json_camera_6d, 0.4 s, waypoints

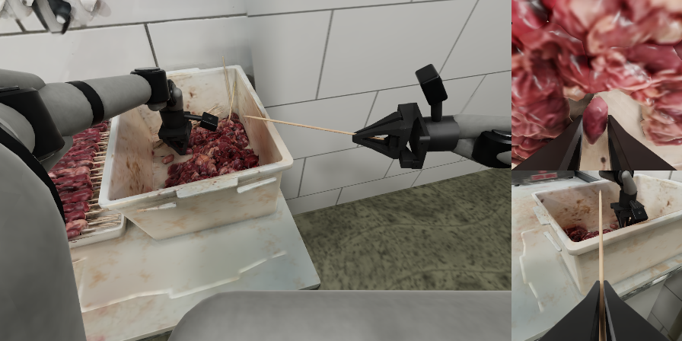R 182 -58 442, -95 1 32, 23 -70 68, 3. L -205 -59 707, 1 70 72, 3 72 -70, 20. Base. Camera 487, -1 -70 -72
{"right": {"position": [0.182, -0.058, 0.442], "rotation": [-0.229, -0.714, -0.661, 0.227, -0.700, 0.677], "gripper": 0.003}, "left": {"position": [-0.205, -0.059, 0.707], "rotation": [1.000, -0.025, 0.015, 0.029, 0.718, -0.696], "gripper": 0.020}, "base": [0.000, 0.000, 0.000]}

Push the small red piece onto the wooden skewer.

{"right": {"position": [0.182, -0.058, 0.442], "rotation": [-0.229, -0.714, -0.662, 0.226, -0.700, 0.677], "gripper": 0.000}, "left": {"position": [-0.203, -0.060, 0.707], "rotation": [1.000, -0.026, 0.011, 0.027, 0.717, -0.696], "gripper": 0.013}, "base": [0.000, 0.000, 0.000]}
